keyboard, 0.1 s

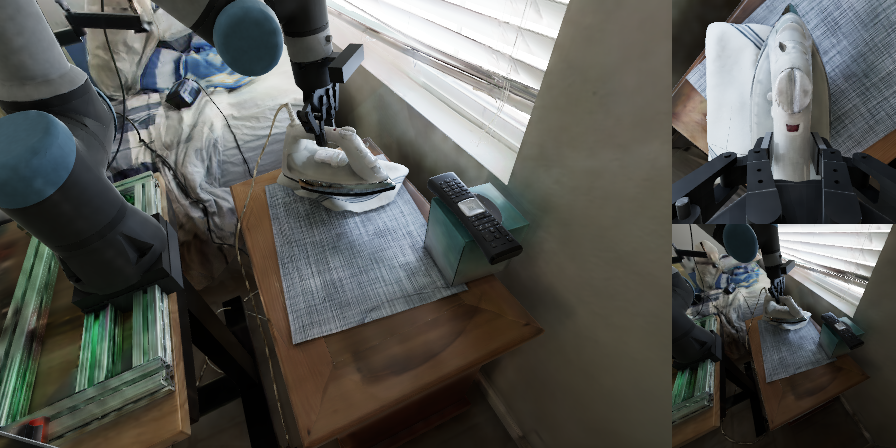R -70 373 589, 0 100 0, -41 0 -91, 32. Camera 559, -10 74 67, 99 13 0

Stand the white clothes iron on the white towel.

> f1 w6 x32
